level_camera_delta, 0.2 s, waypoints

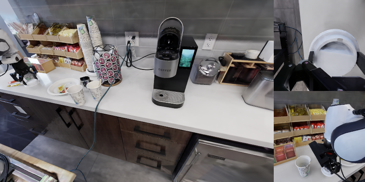R -791 426 691, 0 100 0, 31 0 95, 75. Camera 495, -2 61 79, 100 3 0

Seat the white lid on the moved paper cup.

R496471507501500500501
